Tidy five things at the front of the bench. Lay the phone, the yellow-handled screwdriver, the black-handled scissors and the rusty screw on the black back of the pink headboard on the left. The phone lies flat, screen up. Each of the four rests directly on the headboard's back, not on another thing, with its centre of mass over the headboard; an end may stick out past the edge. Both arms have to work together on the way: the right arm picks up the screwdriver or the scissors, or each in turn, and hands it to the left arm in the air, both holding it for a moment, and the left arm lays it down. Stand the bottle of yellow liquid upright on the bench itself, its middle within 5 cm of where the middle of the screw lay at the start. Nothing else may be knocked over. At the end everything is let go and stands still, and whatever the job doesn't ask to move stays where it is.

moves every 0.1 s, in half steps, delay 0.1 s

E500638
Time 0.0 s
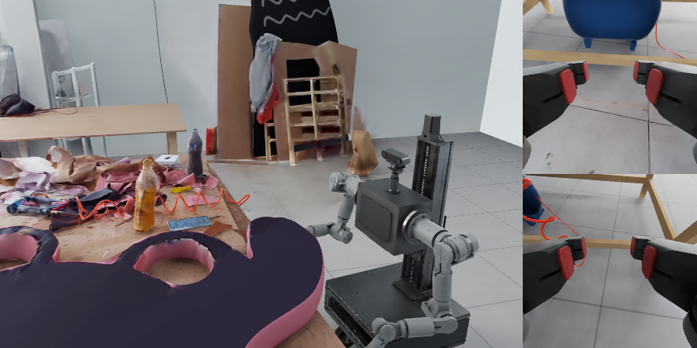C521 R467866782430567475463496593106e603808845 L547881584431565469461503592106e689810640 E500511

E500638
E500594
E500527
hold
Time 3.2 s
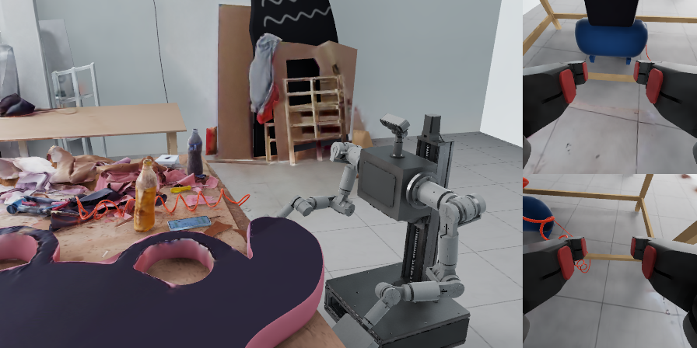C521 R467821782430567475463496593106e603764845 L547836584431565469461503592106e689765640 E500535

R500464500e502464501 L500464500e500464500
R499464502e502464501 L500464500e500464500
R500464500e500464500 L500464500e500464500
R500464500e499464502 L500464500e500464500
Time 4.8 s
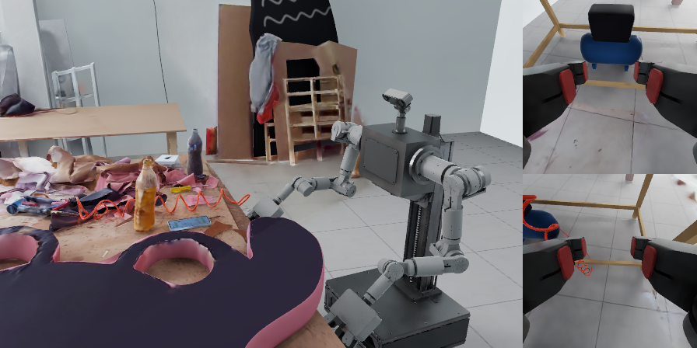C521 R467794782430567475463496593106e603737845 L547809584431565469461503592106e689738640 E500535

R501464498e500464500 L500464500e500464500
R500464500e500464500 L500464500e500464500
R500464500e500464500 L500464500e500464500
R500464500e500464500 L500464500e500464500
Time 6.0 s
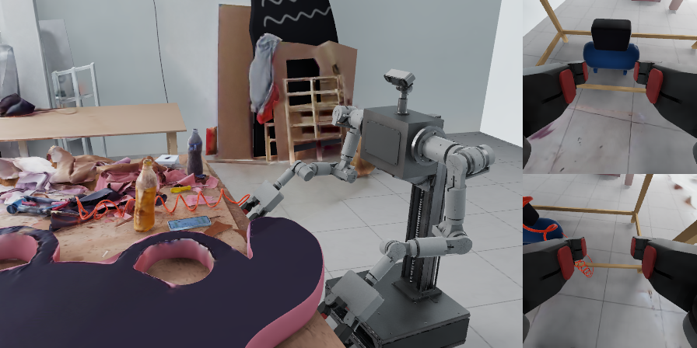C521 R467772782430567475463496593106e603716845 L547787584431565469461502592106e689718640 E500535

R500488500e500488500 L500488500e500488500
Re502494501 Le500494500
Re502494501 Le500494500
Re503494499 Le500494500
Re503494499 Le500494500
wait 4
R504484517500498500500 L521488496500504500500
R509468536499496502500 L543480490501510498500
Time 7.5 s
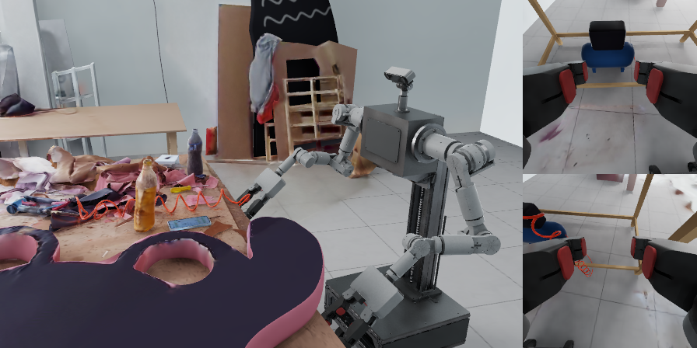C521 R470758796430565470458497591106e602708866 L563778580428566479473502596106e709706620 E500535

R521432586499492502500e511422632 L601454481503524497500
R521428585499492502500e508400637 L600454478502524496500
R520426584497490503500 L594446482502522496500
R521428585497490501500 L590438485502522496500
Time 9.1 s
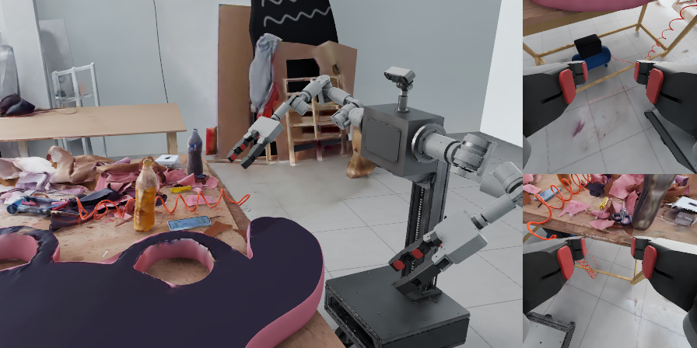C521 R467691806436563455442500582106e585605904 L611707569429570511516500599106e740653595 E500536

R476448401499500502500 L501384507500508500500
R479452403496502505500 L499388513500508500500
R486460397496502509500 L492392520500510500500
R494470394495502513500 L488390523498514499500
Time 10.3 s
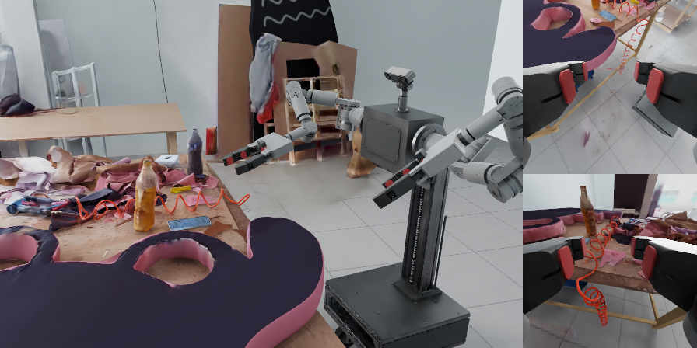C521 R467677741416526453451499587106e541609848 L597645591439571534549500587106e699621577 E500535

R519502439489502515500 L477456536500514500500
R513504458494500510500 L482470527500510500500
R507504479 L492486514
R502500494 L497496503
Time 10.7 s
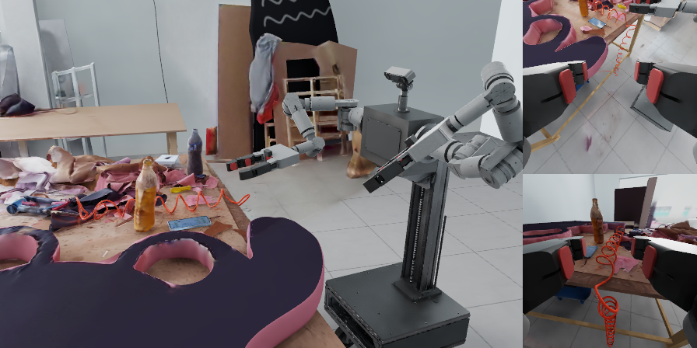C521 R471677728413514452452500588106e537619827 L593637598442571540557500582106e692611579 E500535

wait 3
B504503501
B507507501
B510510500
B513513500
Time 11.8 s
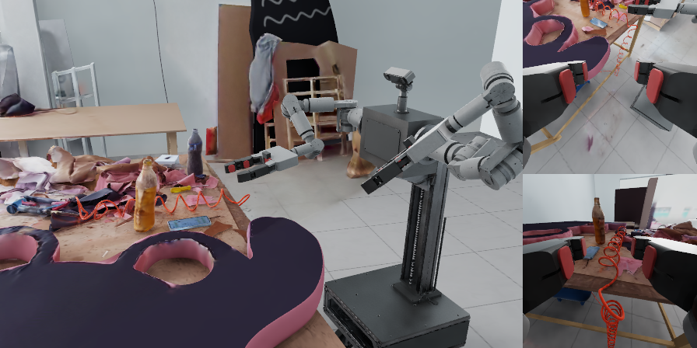C521 R469677722413514452452500588106e534620821 L591637592442571540557500582106e689610574 E500535

B514514500
B514514500
B514514500
B514514500
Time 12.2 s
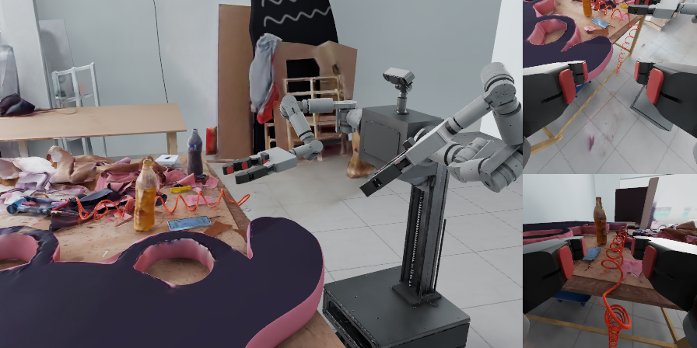C521 R467677718413514452452500588106e533620816 L589637588442571540557500582106e688610569 E500535

B514514500
B514514500
B514514500
B514515500
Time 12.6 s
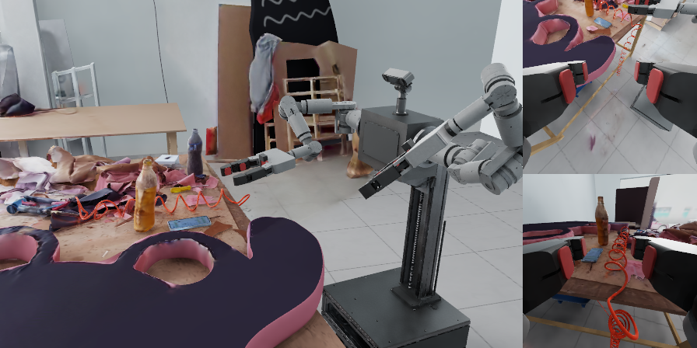C521 R465677714413514452452500588106e531620812 L587637584442571540557500582106e686610565 E500535

B514515500
B514515500
B514515500
B514514500
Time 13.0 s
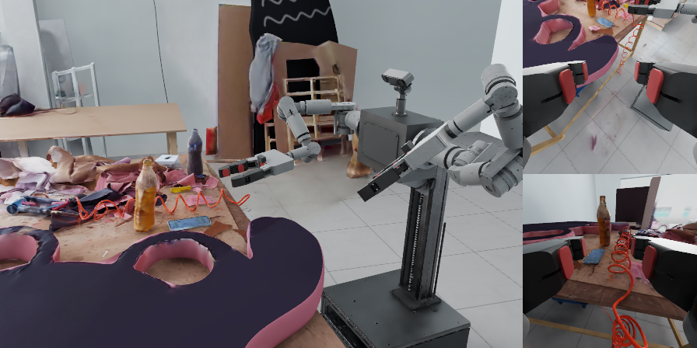C521 R464677709413514452452500588106e529620807 L586637579442571540557500582106e684610560 E500535

B514514500
B514514500
B514514500
B514514500
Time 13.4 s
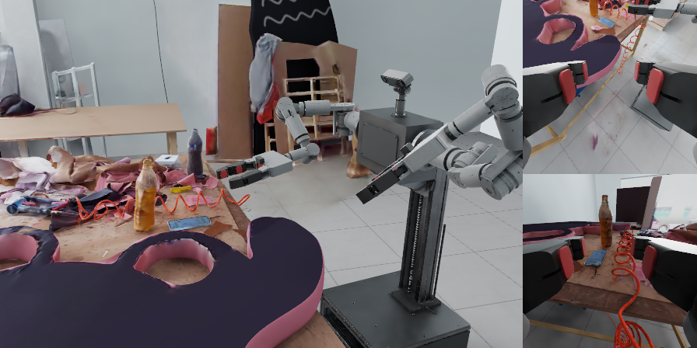C521 R462677704413514452452500588106e527620803 L584637574442571540557500582106e682610556 E500535

B514514500
B514515500
B514515500
B514515500
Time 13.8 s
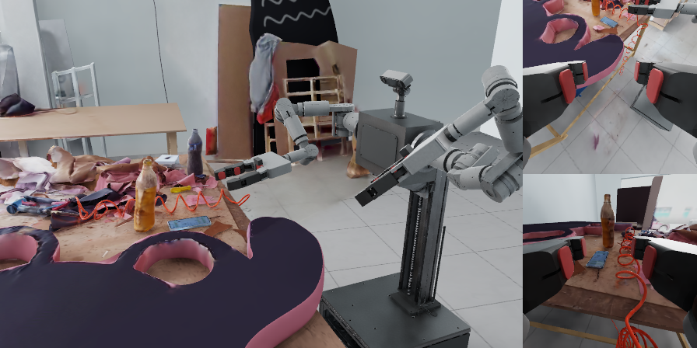C521 R460677700413514452452500588106e526620798 L582637570442571540557500582106e681610551 E500535

B514515500
B514514500
B514514500
B514514500
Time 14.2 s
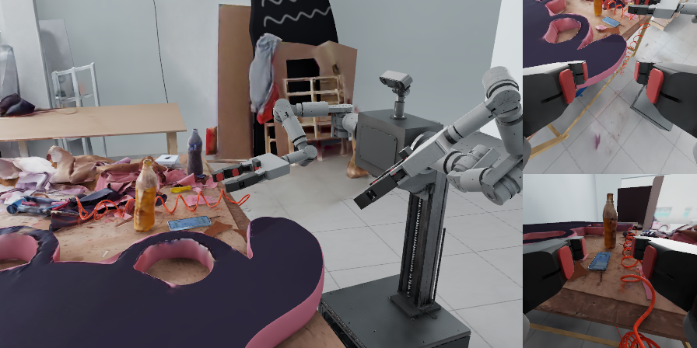C521 R458677695413514452452500588106e524620793 L580637565442571540557500582106e679610547 E500535

B514514500
B514514500
B514514500
B514514500
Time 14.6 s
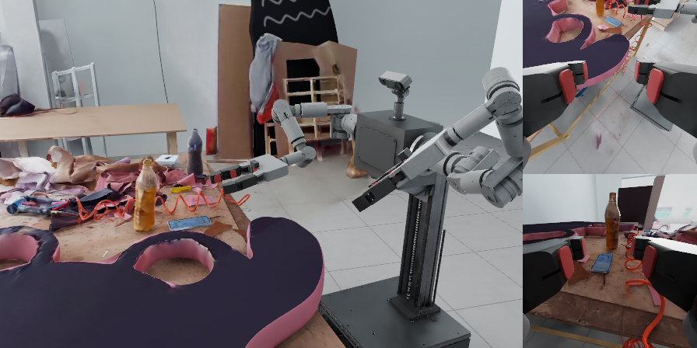C521 R456677691413514452452500588106e522620789 L578637561442571540557500582106e677610542 E500535

B514515500
B514515500
B514515500
B514514500
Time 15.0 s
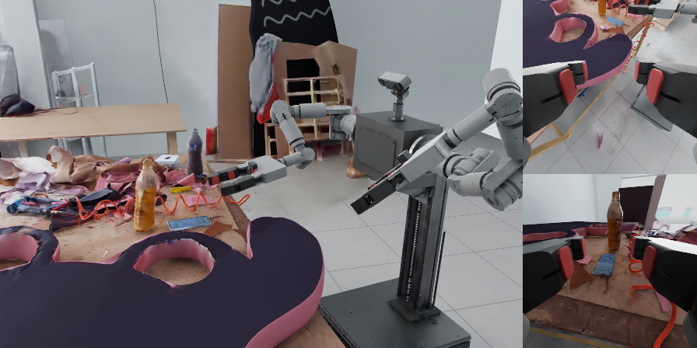C521 R454677686413514452452500588106e520620784 L576637556442571540557500582106e675610538 E500535

B510511500
B507507500
B504504500
hold
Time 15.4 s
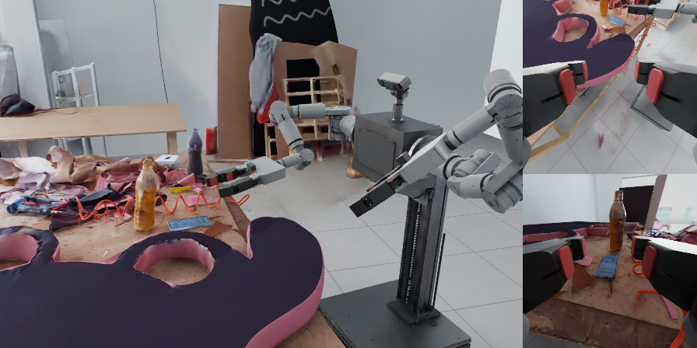C521 R453677682413514452452500588106e519620781 L575637552442571540557500582106e674610534 E500535

hold
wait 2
R504524500497502501500
R507550499497504501500
R512564498499504502500
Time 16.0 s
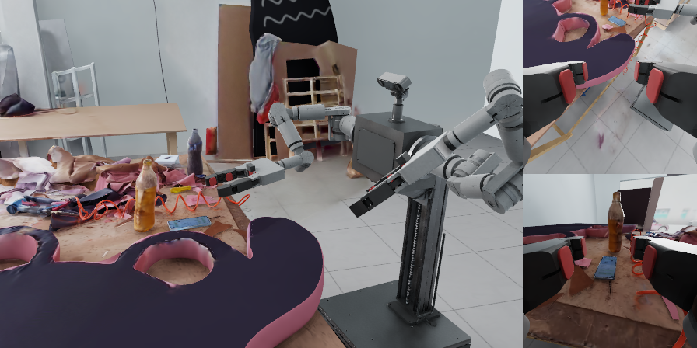C521 R453682683412513454454501589106e518625778 L575637552442571540557500582106e673610534 E500535

R512560498
R509558499498502504500
R510558498498504504500
R512560496499504502500
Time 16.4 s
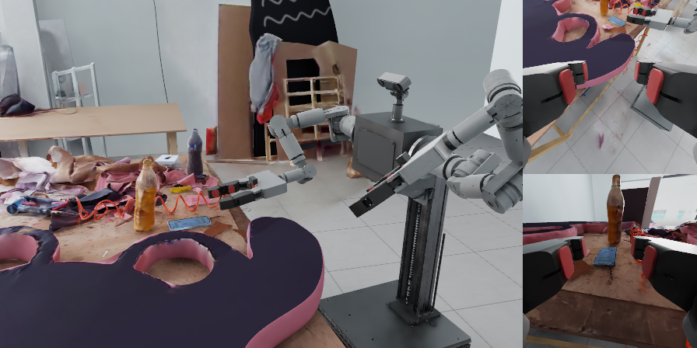C521 R454693683411511456456500590106e519636772 L575637552442571540557500582106e673610534 E500535

R512560498497502501500
R506536500
R503510499
hold
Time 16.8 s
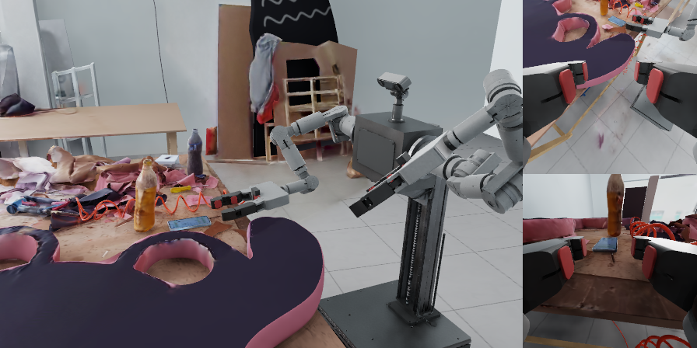C521 R456703683410510457457501590106e520646768 L575637552442571540557500582106e673610534 E500535

hold
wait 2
R498502504501500503495
R496506505501502503495
R494510508500502500495
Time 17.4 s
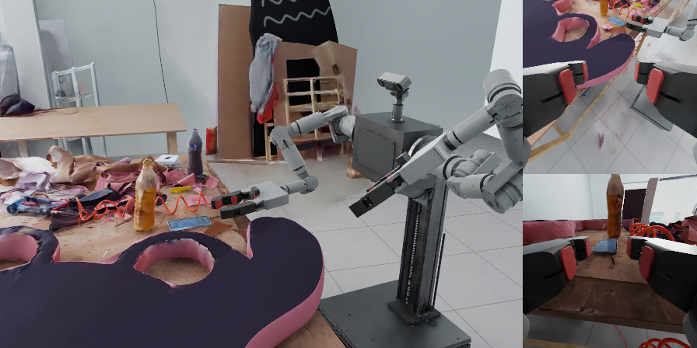C521 R455702683410509457457500590098e520646767 L575637552442571540557500582106e673610534 E500535

R495514511500500500495
R495514511500500500495
R496514509500500500495
R498512506500500500495
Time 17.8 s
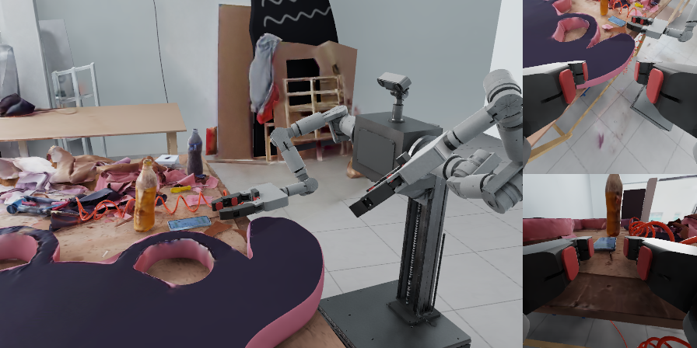C521 R455705684410509457457501590081e521648768 L575637552442571540557500582106e673610534 E500535

R499512502500500500495
R500510500500500500495
R500508500500500500495
R501506498500500500495
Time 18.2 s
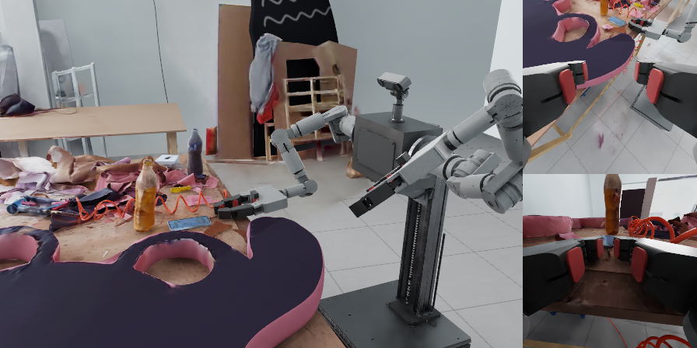C521 R454707685410508458457500591051e521650768 L575637552442571540557500582106e673610534 E500535

R501504498500500500495
R500502500500500500495
R500502500500500500495
R500500500500500500495
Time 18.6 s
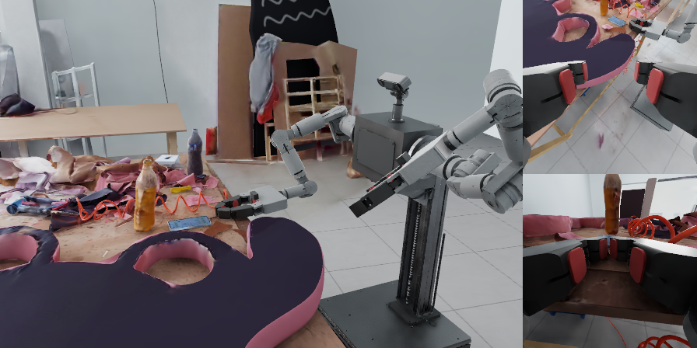C521 R454708685410508458458500591021e521650768 L575637552442571540557500582106e673610534 E500535

R500500500501500498495
R500500500500500500496
hold
hold
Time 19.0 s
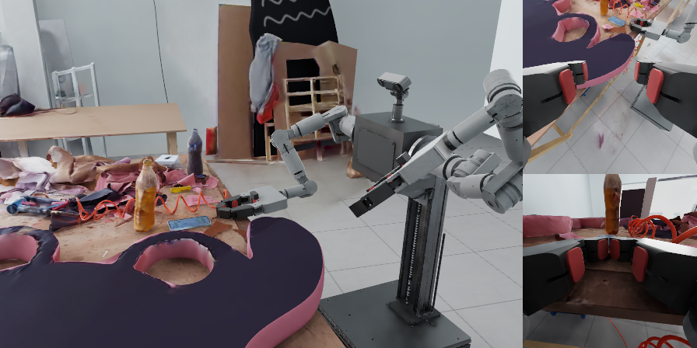C521 R454707685410508458458501591002e521650768 L575637552442571540557500582106e673610534 E500535

R500500500501500498508
hold
hold
hold
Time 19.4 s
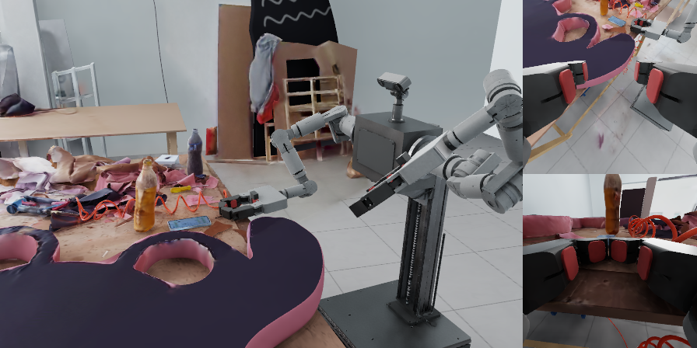C521 R454707685410508457457501590001e521650768 L575637552442571540557500582106e673610534 E500535

hold
R500492500
R499484502
R500480500
R500478500
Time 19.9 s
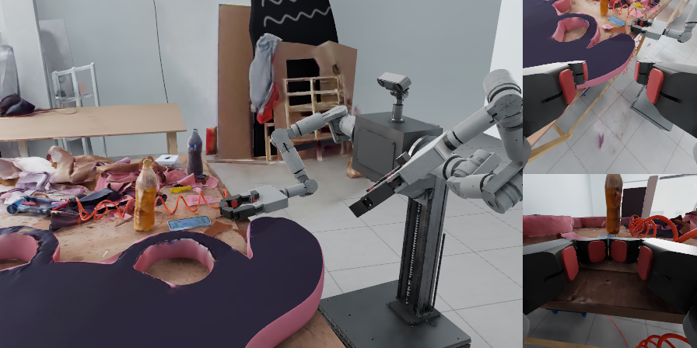C521 R455707684410509457457501590001e521649768 L575637552442571540557500582106e673610534 E500535

R500486500
R497494501
hold
hold
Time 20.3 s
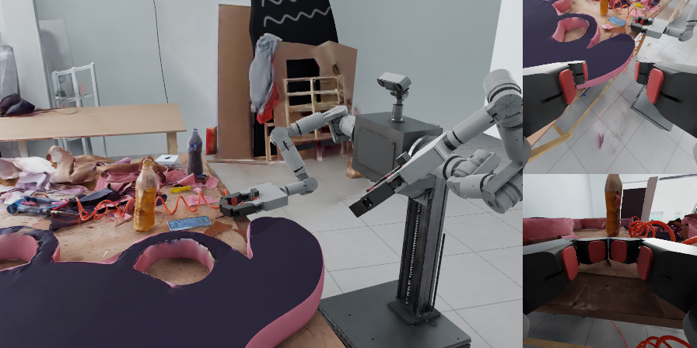C521 R455705684410509457457501590001e520647768 L575637552442571540557500582106e673610534 E500535

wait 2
R507496499500498500540
R514494497500498500540
R517494496500498500540
R517494496499500502540
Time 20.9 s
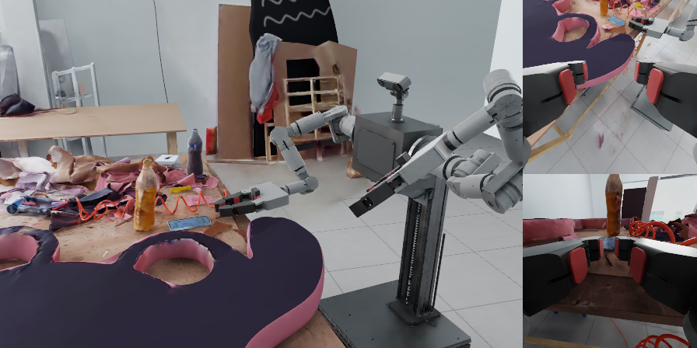C521 R456704684410509457457501590054e520647768 L575637552442571540557500582106e673610534 E500535

R515494495499500502540
R517494496500498500526
R509496499500498500511
hold
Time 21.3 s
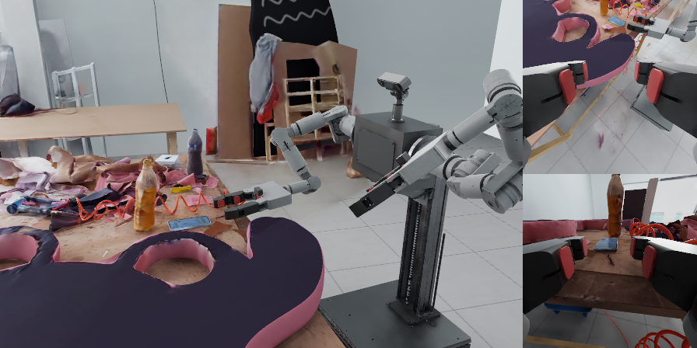C521 R459703684411509456456501590106e521647767 L575637552442571540557500582106e673610534 E500535

hold
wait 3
R499514508501500498495
R498528516501502498495
R496522516501502498495
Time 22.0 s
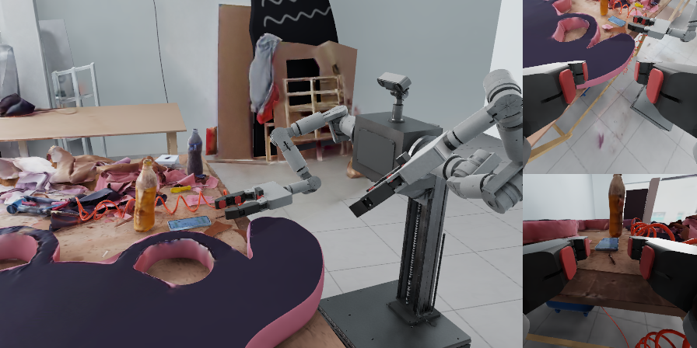C521 R460704684411509456455501590091e521648768 L575637552442571540557500582106e673610534 E500535

R497518512501500498495
R498514506500500500495
R500510500500500500495
R500508500500500500495
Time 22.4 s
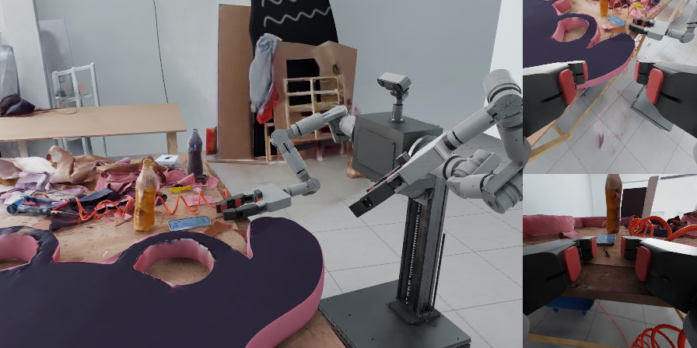C521 R459707687410509456456501590074e521650769 L575637552442571540557500582106e673610534 E500535

R500506500500500500495
R500506500502500501495
R500504500500500500495
R500500500500500500495 B500500500
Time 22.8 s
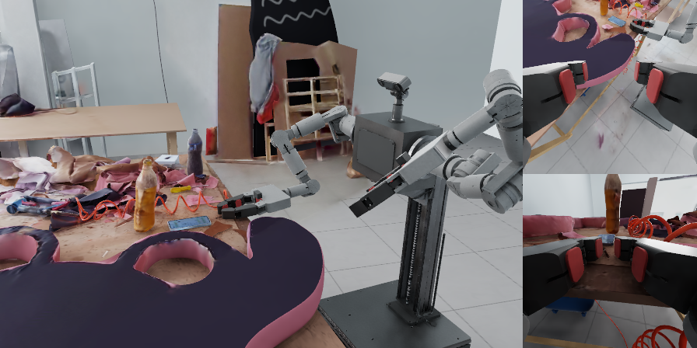C521 R458707687410508457456501590052e521651768 L575637552442571540557500582106e673610534 E500535

R500500500500500500495
R500498500500500500495
R500502500500500500495
R500500500500500500496
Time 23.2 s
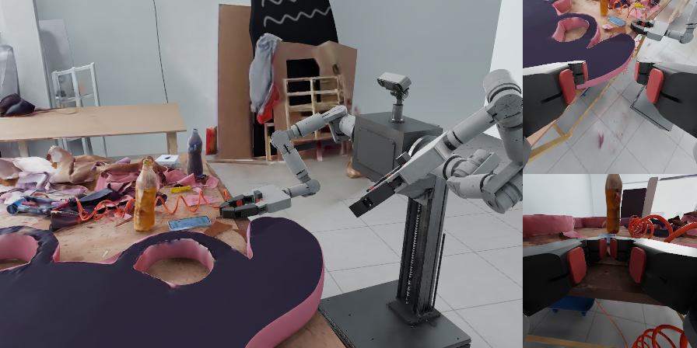C521 R459708686410509456456501590017e521651768 L575637552442571540557500582106e673610534 E500535

R500500500500500500495
R500500500500500500496
hold
hold
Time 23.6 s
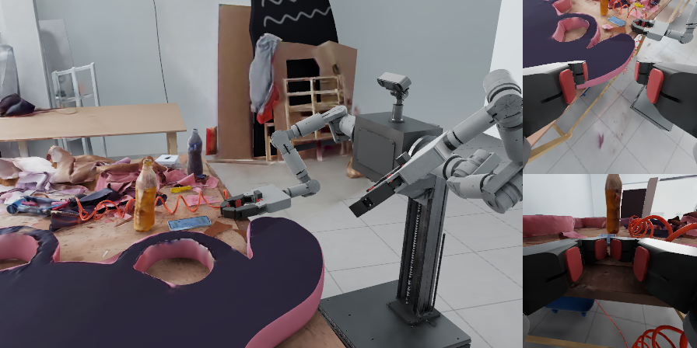C521 R458707686410508456456501590002e521651768 L575637552442571540557500582106e673610534 E500535

R500500500500500500508
R500500500500500500508
hold
hold
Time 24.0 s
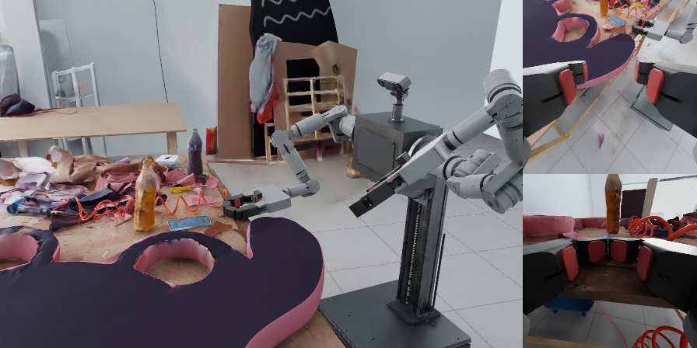C521 R458707686410508456456501590001e521650768 L575637552442571540557500582106e673610534 E500535

R500484500
R501468498
R500476500
R497492501
hold
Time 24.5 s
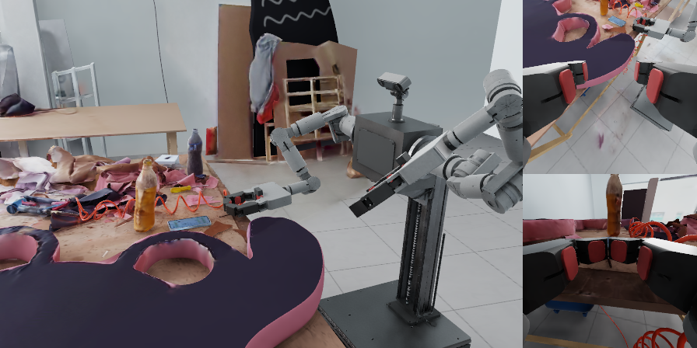C521 R459704686411508456456501590001e520648769 L575637552442571540557500582106e673610534 E500535

hold
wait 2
R514500497499504502540
R526500495498506504540
R531506493498508506540
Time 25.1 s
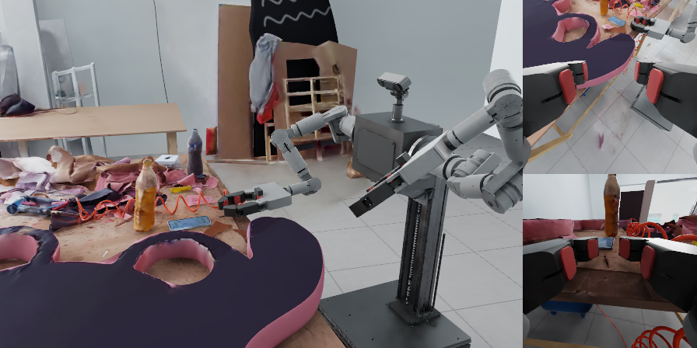C521 R460704687409507458458500591037e521651767 L575637552442571540557500582106e673610534 E500535

R529506493498508506540
R519510495499504502540
R507510499500502500528
R503510499500500500514
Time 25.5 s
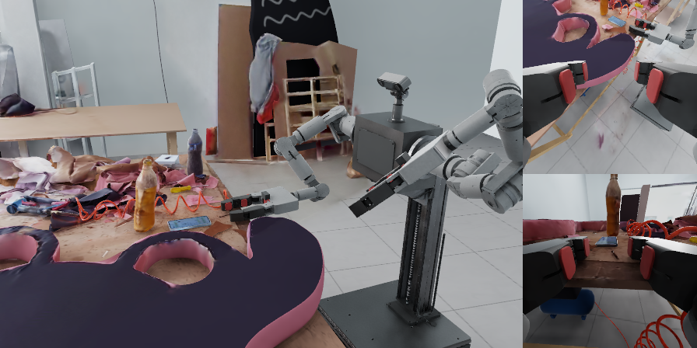C521 R465706685408505461461501592100e525658761 L575637552442571540557500582106e673610534 E500535

R500510500
R500508500
R500504500
R500504500
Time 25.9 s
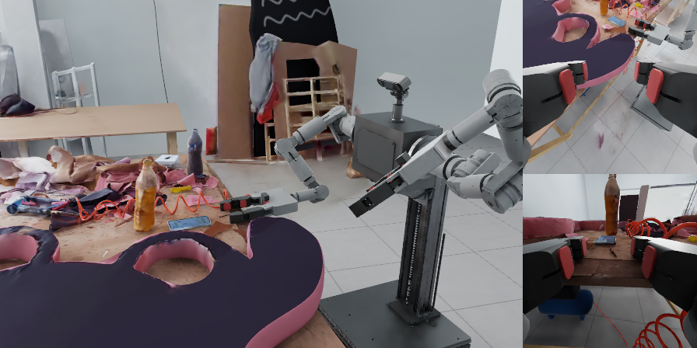C521 R465707686408505462462500593106e526659761 L575637552442571540557500582106e673610534 E500535

R500504500
hold
R500502500
R500504500
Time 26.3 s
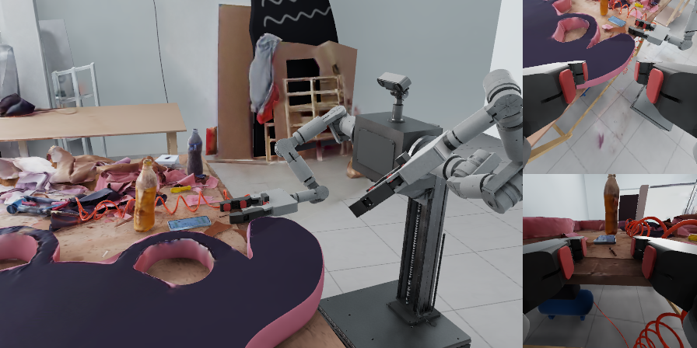C521 R464708686408504462462501593106e526659761 L575637552442571540557500582106e673610534 E500535

R500506500
R501504498
R500504500
hold
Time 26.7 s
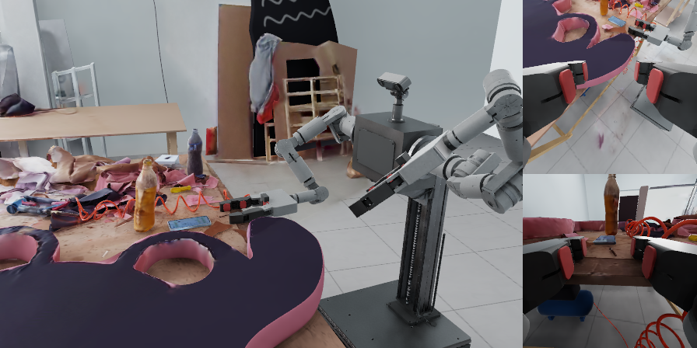C521 R464708686408504462462501593106e526660761 L575637552442571540557500582106e673610534 E500535

hold
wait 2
R499502502500500500495
R498502506500500500495
R496502509500500500495
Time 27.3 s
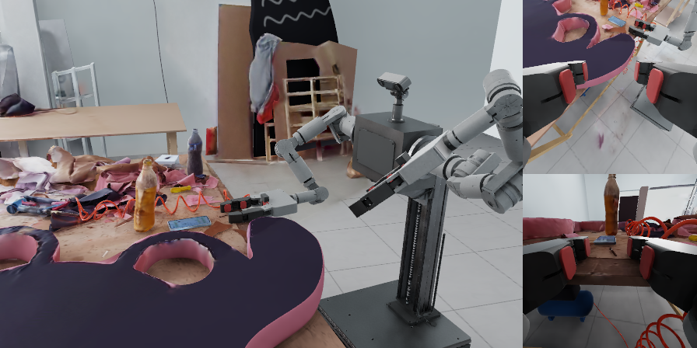C521 R464708686408503462462501592096e526660761 L575637552442571540557500582106e673610534 E500535

R496502509500500500495
R496502509500500500495
R496502509500500500495
R497502507501500498495
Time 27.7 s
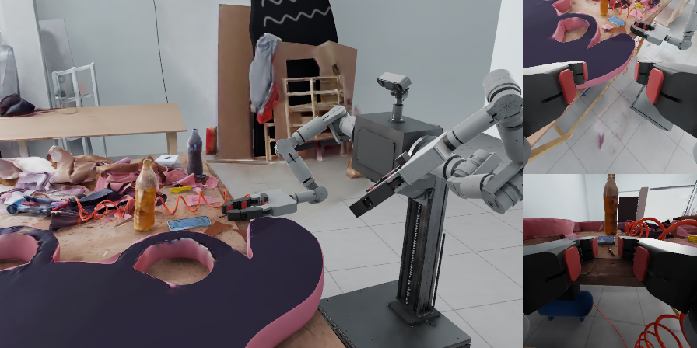C521 R464708687408503462462501592066e526660762 L575637552442571540557500582106e673610534 E500535

R498502504501500498495
R499502502500500500495
R499500502500500500495
R499500502502500501495
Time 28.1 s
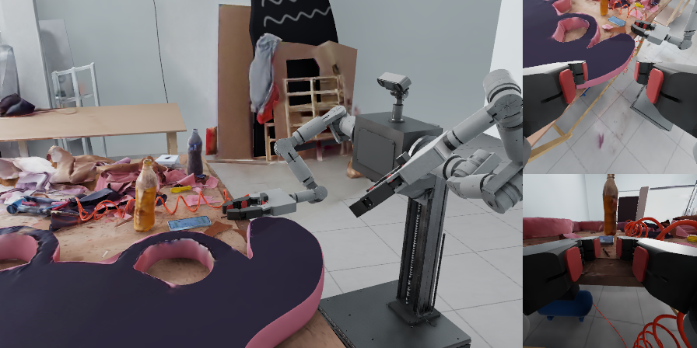C521 R464708687408503462462501592044e525659763 L575637552442571540557500582106e673610534 E500535

R500502500500500500495
R500502500500500500495
R500500500500500500495
R500500500500500500495
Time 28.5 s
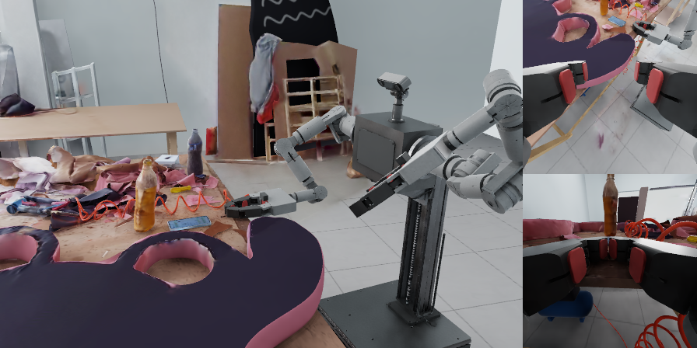C521 R464707687408503461461501592033e525659763 L575637552442571540557500582106e673610534 E500535

R500508504503500499495
R502504501500500500496
hold
hold
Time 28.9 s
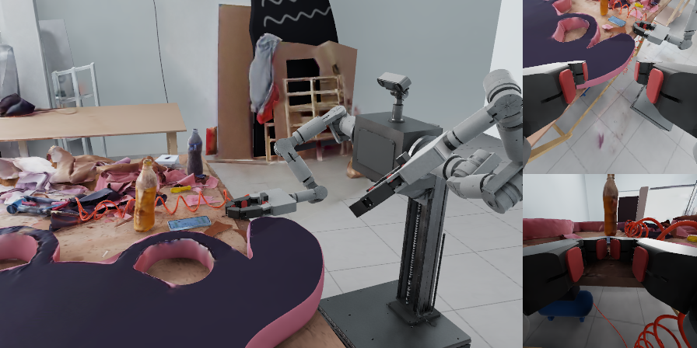C521 R463708687408503462462501592002e525659762 L575637552442571540557500582106e673610534 E500535

R500498500500500500508
R500498500
hold
hold
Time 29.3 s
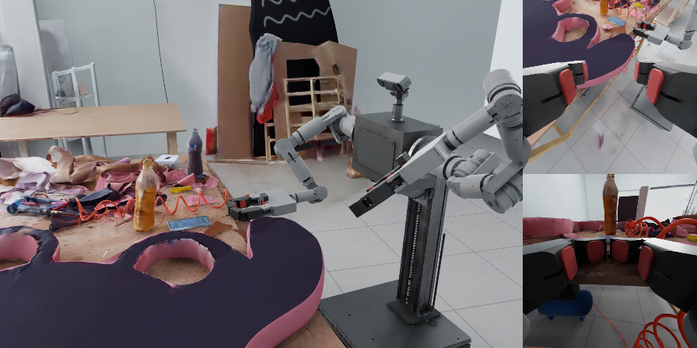C521 R464708687408504462462501592001e525658763 L575637552442571540557500582106e673610534 E500535

R499476497502496496500
R500454494503492493500
R503420488506486490500
R506398485507480488500
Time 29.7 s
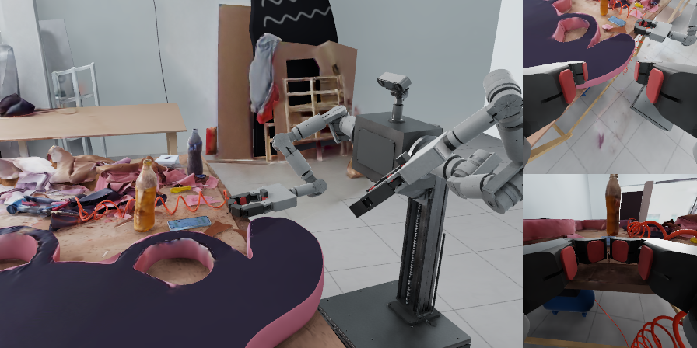C521 R465703686410509457457501590001e522650766 L575637552442571540557500582106e673610534 E500535

R512392470507478488500
R522400457507478488500
R539428436504478491500
R546452426502480494500
